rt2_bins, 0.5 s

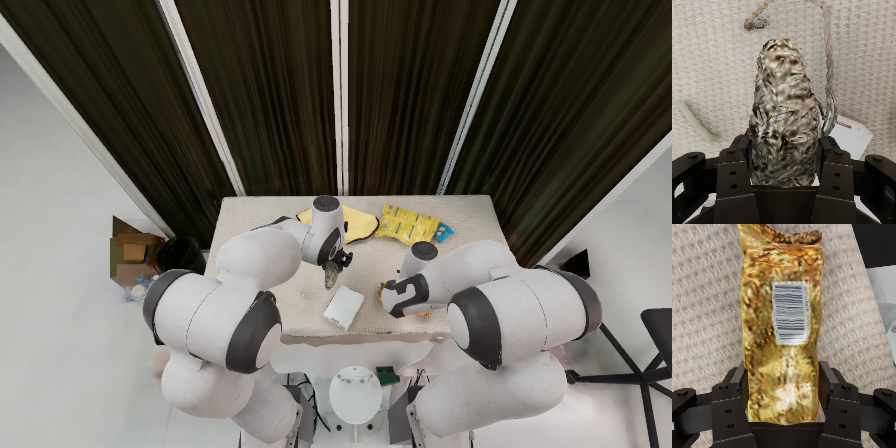R 333 -182 59, 0 1 -100, -93 37 1, 44. L 403 66 156, -5 -2 -100, -12 -99 2, 38. Camera -115 26 1169, 56 2 -82, 1 -100 -2

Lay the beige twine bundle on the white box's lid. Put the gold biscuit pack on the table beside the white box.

0 128 128 128 128 128 128 122 94 96 114 128 128 221 254
